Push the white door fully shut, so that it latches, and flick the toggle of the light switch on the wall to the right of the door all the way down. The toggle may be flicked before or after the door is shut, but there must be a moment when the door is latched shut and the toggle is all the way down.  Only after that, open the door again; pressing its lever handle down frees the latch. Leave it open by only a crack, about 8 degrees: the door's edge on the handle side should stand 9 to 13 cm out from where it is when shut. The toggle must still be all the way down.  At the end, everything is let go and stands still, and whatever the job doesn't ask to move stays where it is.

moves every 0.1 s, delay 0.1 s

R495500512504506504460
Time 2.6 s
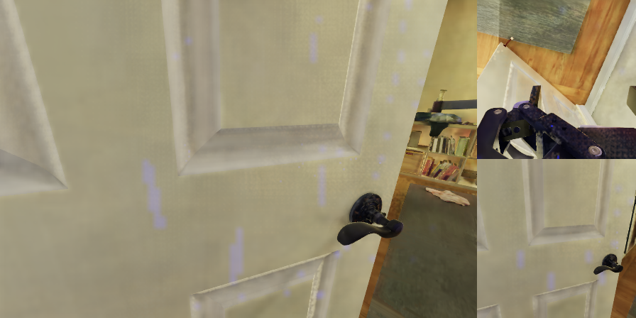C518 R575515265489598485458481411088e690413236

R489500524507512508460
R486500535510518511460
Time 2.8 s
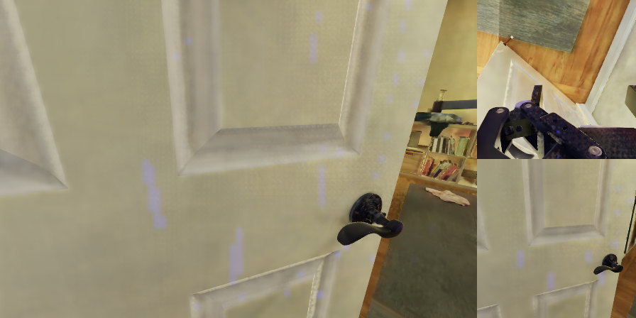C518 R573515266485598487456482412074e690413236

R486501541512520512460
R487500543514522512460
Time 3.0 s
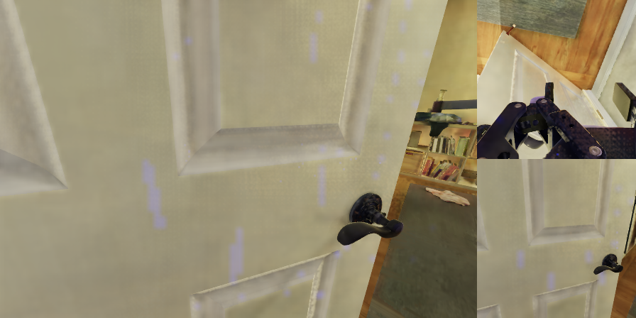C518 R570515272478597493449483416054e690413234

R488499544515522513460
R488499544514522513460
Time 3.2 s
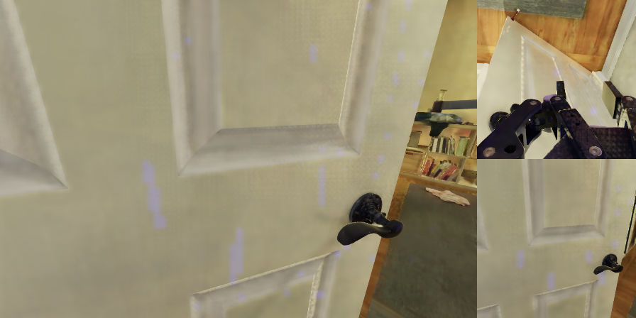C518 R567515278472596502441484421033e688413232

R488499545514522513467
R487499546511522515477
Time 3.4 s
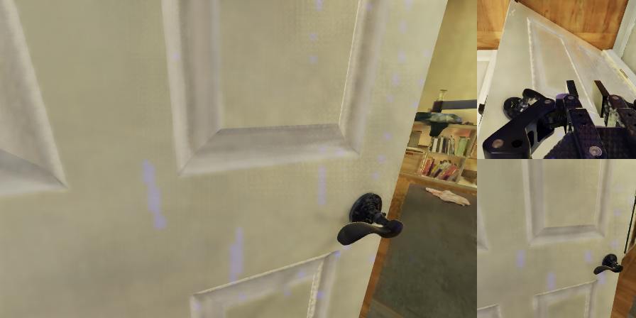C518 R565515284465593511434484426013e687413230

R485500547509522516487
R483501547506521517500
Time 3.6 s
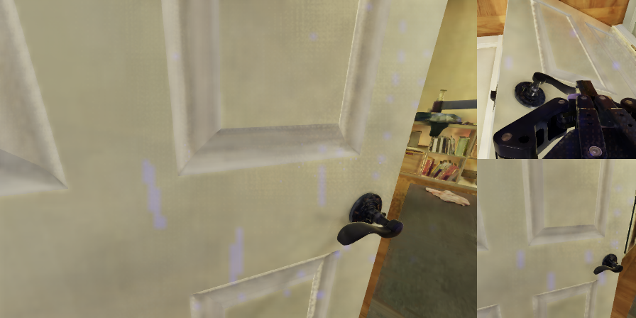C518 R563514291459589520428482433000e684413228

R482503547505521517500
R481503546503520518500
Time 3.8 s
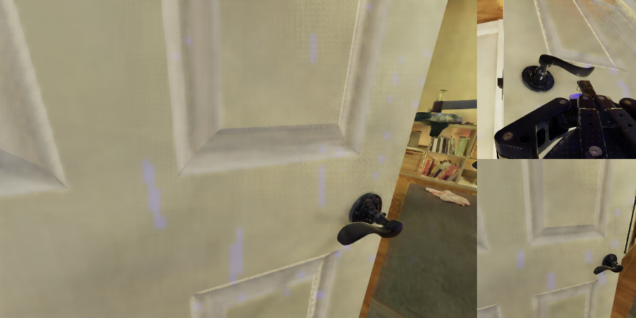C518 R560514298454584527424478439000e679411230

R481504546502518518500
R484504539499516515500
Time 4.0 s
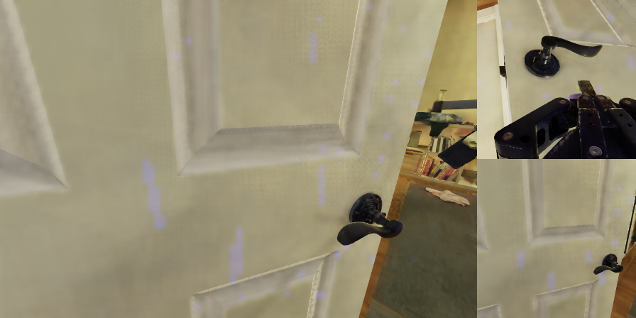C518 R558513304448579533421471446000e673409233

R487505533497514512500
R488503529495513510500
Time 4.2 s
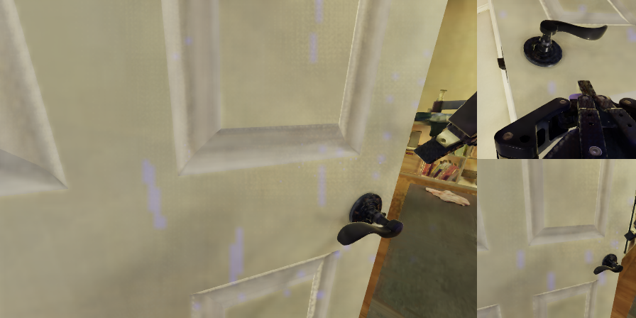C518 R556515309446576537419466451000e668408237

R488500527493513509500
R487499525492512509500
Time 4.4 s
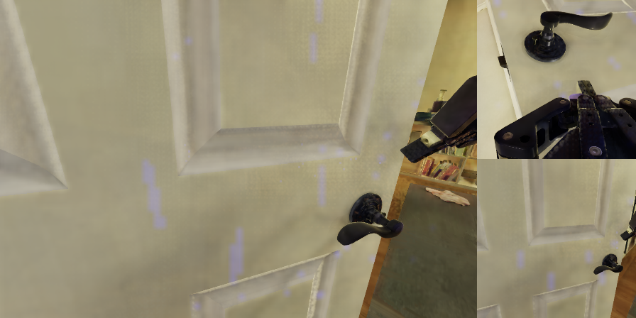C518 R556515313445575538418462457000e665407241

R487498523492512509500
R487499521492512509500
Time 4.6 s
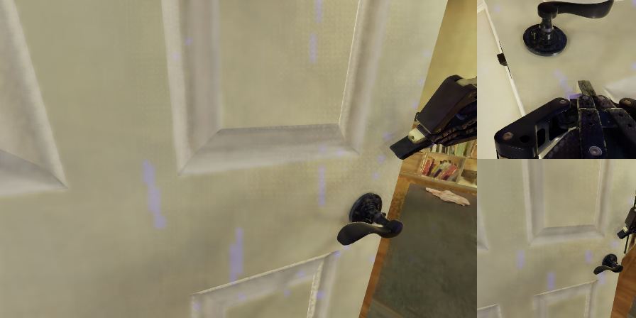C518 R554515316444574538418457463000e663407244

R487499520493511508500
R487500522494510507500
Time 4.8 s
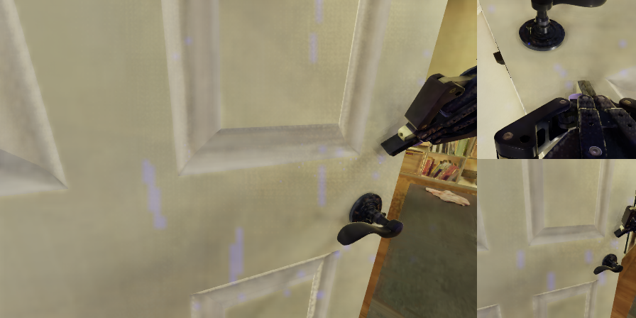C518 R553515319444573539417453469000e662407247

R486501525495509507500
R484501533496510507500
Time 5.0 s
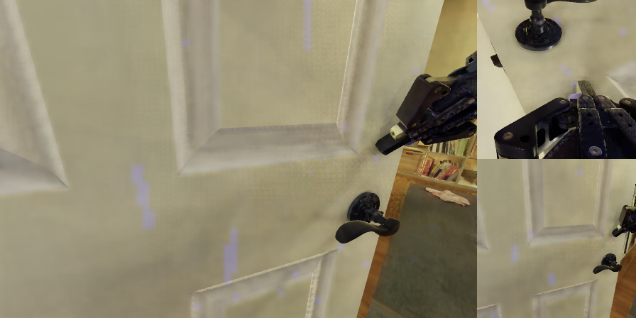C518 R552515321443573539418450474000e660406250

R481502539496511508500
R478504546496512509500
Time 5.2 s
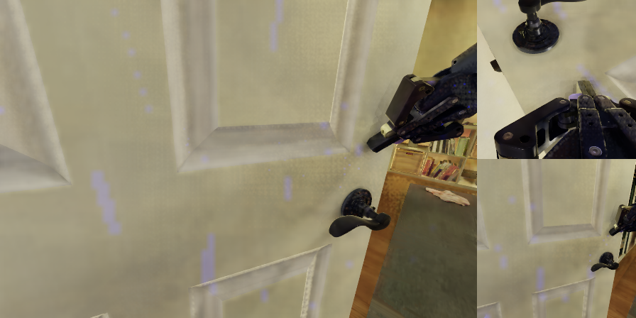C518 R550515325443572540418447479000e657407253

R475505550496512510500
R478505545497511508500
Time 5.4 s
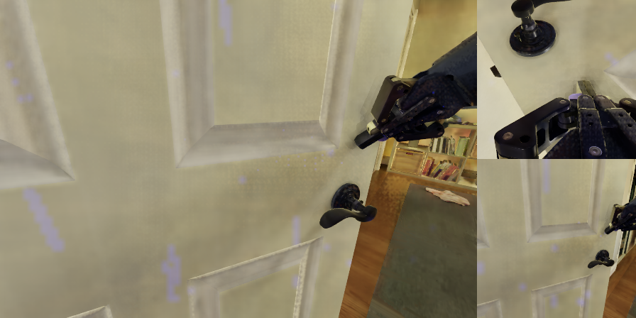C518 R548515331442570542420442485000e653407257

R476506545496511508500
R473505544496511509500
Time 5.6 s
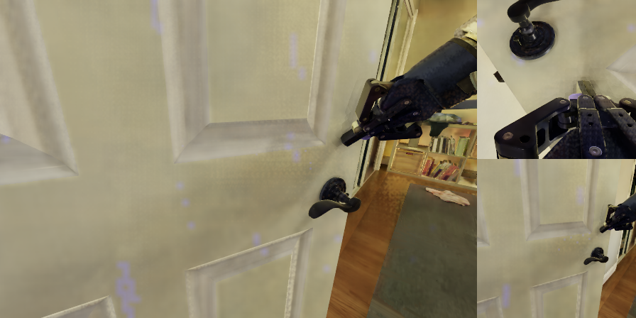C518 R546516338442569544421440490000e648408261

R470505546496512510500
R477505537497509508500
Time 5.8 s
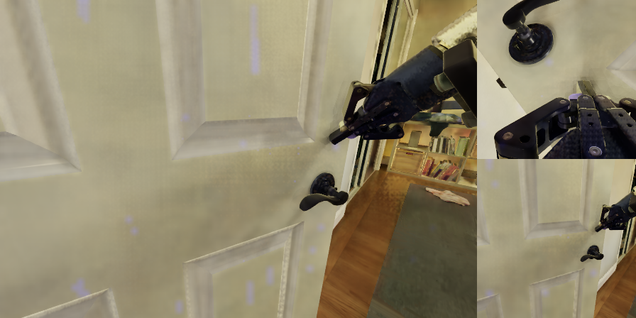C518 R542516343441567545424436496000e644410264

R476505539497509508500
R475505542496510509500
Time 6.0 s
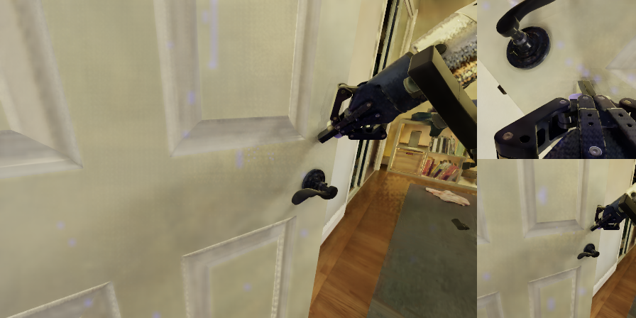C518 R539517348441566547426433500000e639411267

R473504547496511510500
R476503538497509508500
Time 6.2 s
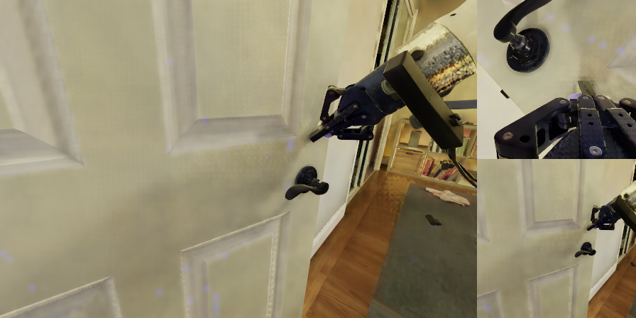C518 R537517353441565548429430506000e636413270

R474504540497509509500
R471505541496510510500
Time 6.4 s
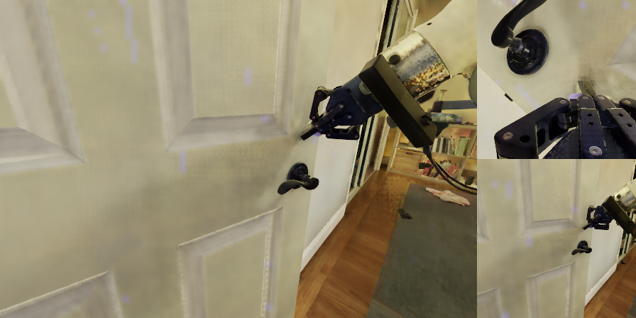C518 R534518358441563550431428510000e632415272

R468505544496511511500
R473504536497508509500
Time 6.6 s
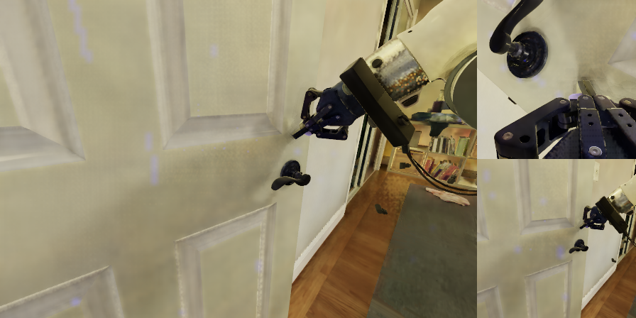C518 R530518363441562552435425515000e629418275

R471504538497509510500
R469505540496510511500
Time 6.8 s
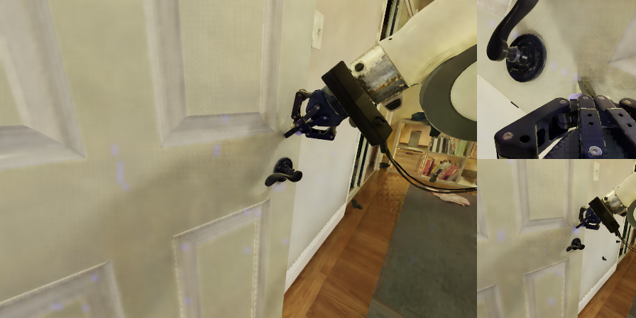C518 R527519368441561553438423518000e625420278

R466504543495511512500
R471504535496509510500
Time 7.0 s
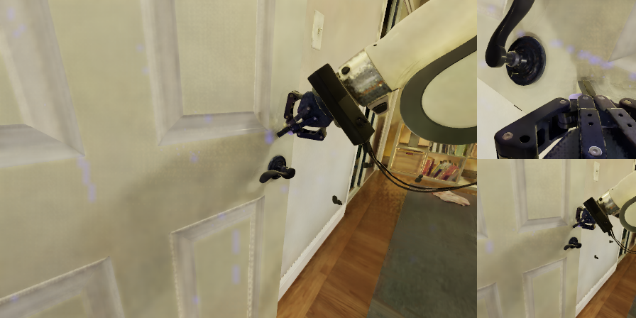C518 R523519373440559554443421523000e622423280

R469505537496510510500e473528518
R468505538496510511500
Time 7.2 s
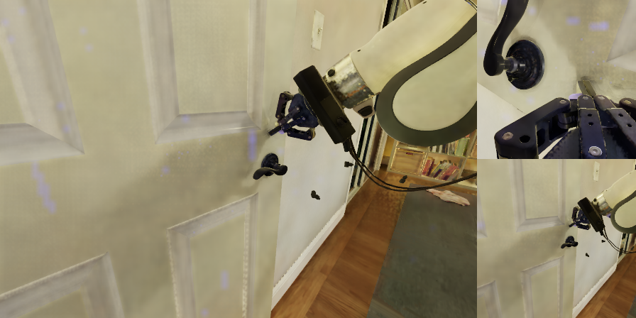C518 R520520377440557556447419526000e619426283

R471504534496509510500
R471505533497509509500
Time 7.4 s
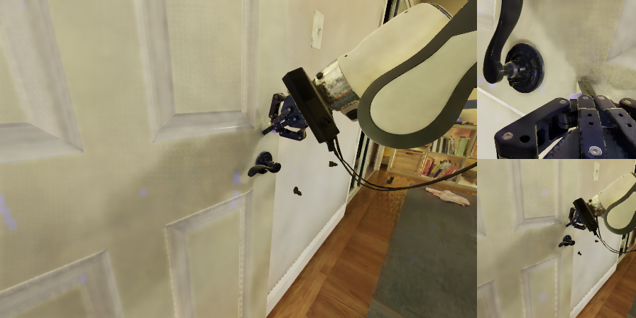C518 R516520381440555557452417530000e616430285

R474505531497508508500
R479504524497507506500
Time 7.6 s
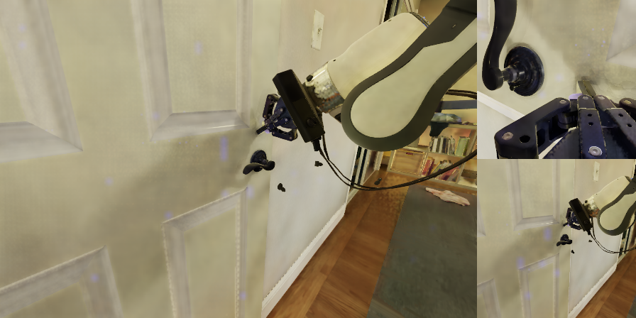C518 R513520385440553559457416532000e613433287

R481503520497505505500
R483503518497505504500
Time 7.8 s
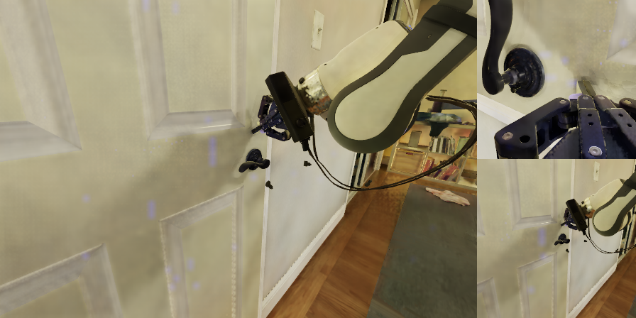C518 R510521388439552560459415533000e612435288

R485502516497504503500
R486502515497503502500
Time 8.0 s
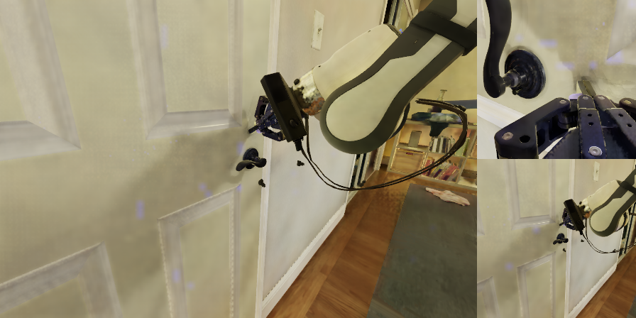C518 R508521390439552561461414534000e610437289

R489502512498503502500
R490502511498502501500
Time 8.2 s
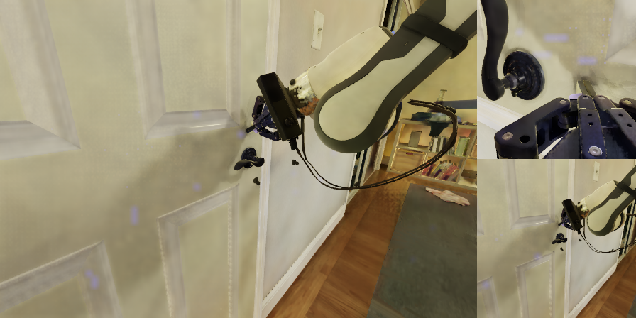C518 R507521391439551561462414535000e610438289

R491503511498502501500
R493503510498502501500
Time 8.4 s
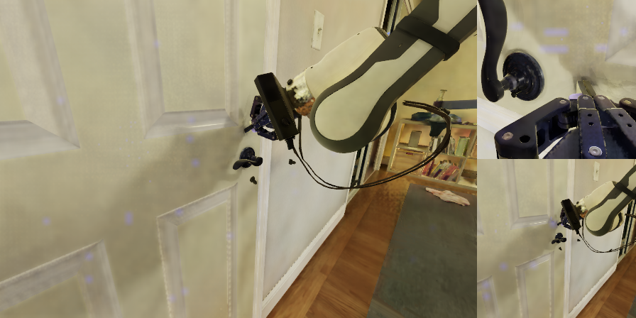C518 R506521392439551561462414535000e609439290

R493503511498502501500
R492503512498503501500
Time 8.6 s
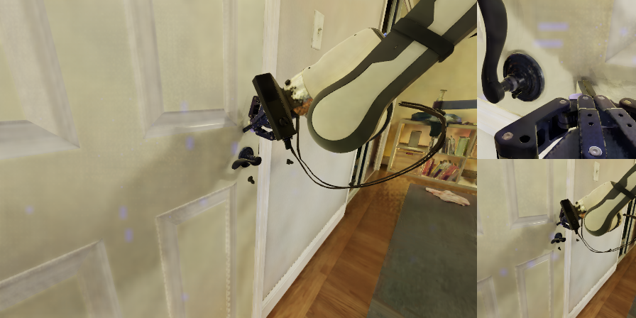C518 R505521392439551561463414535000e609440290

R494503511498503501500
R495502510498502500500
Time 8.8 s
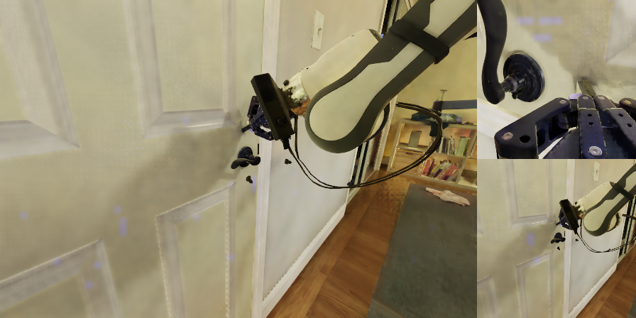C518 R504521393439551561463414535000e608441290

R497502507
R498502505
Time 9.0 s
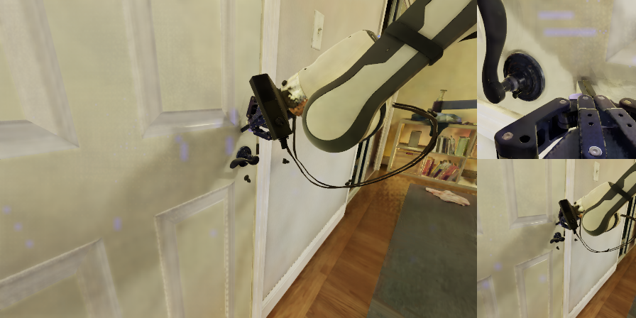C518 R503521394439551561463414535000e608441290

R499502505
R499503504
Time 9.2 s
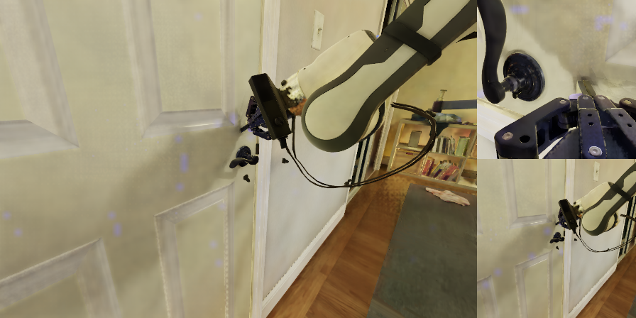C518 R503521394439551561463414535000e608442291

R499502504
R499502503
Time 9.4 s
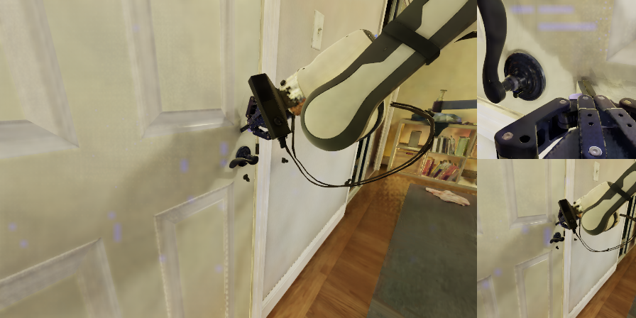C518 R503521395440552561463414536000e608442291

R499501502
hold
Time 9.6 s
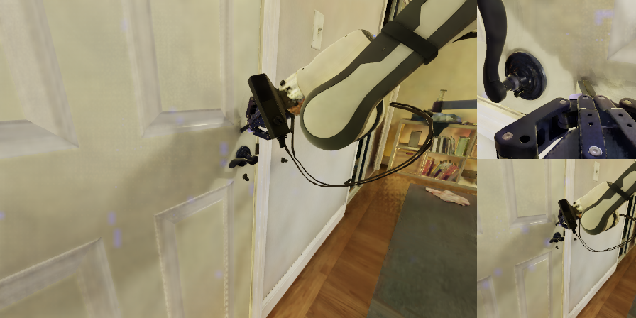C518 R503521395440552561463415537000e608442291

hold
hold
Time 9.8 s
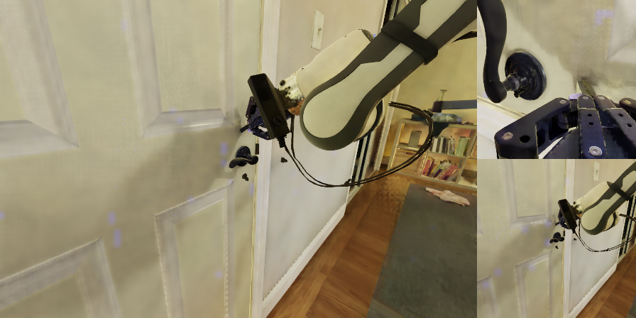C518 R503521395440552561463415537000e607442290

R498501503
R496501504
R495501505
R493500507
R492500508
R491501509
R491501509
R491501509
R491500509
R491501509
R491501509
R491501509
R491501509
R491501509
R503497500
R515494491
R515494491
R531480489
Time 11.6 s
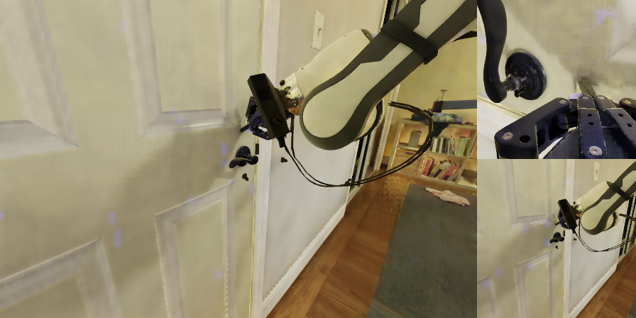C518 R504522395440552561463415537000e608441290

R546465487
R558450494501500501500
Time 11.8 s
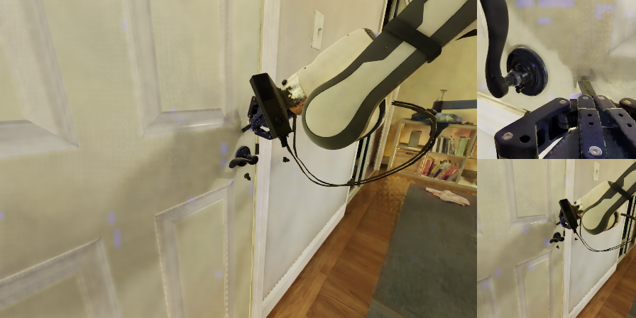C518 R507519395441552562464414538000e610439290

R563441498
R562437505502500501500
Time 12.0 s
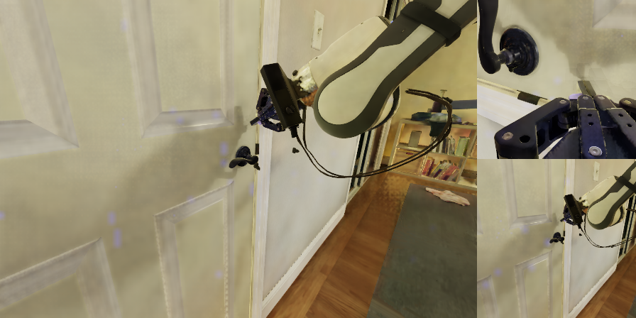C518 R515512398441551563466414537000e615433290

R558438511502501501500
R553441515502502501500
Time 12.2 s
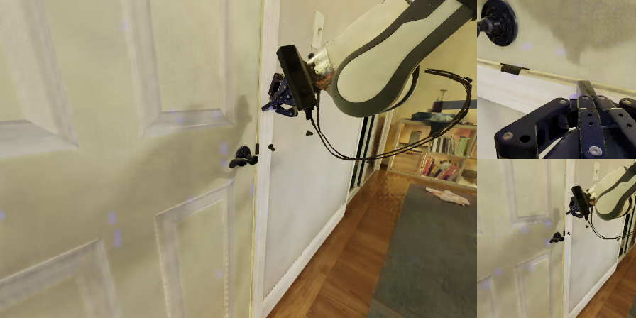C518 R524501403442548566468412536000e622428290

R547444517502501501500
R544446520502501501500
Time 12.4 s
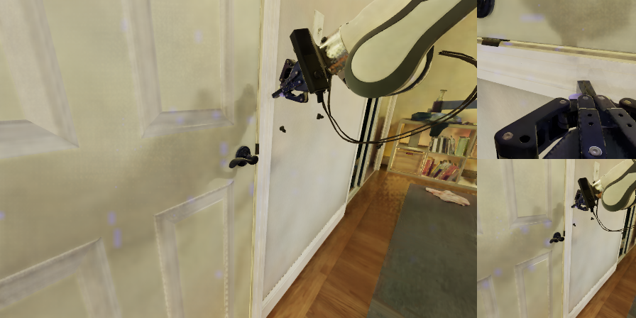C518 R531493408443546568470411535000e628425290

R543446523502501501500
R542445526502502501500
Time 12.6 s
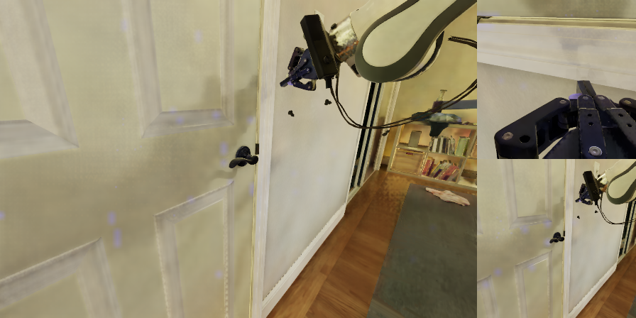C518 R537485413444545569472411535000e634422290

R540443529503502501500
R538442530503502501500
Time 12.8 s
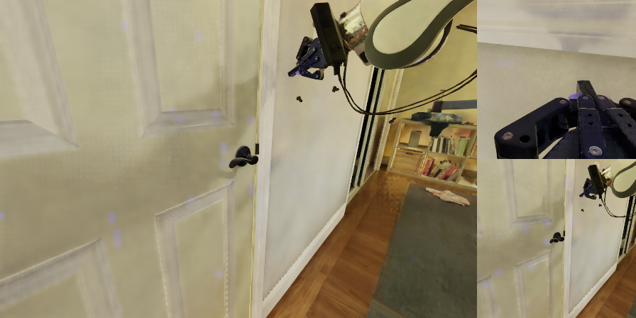C518 R544477420445543571474410535000e639421291

R536442531504502501500
R536442531504502501500
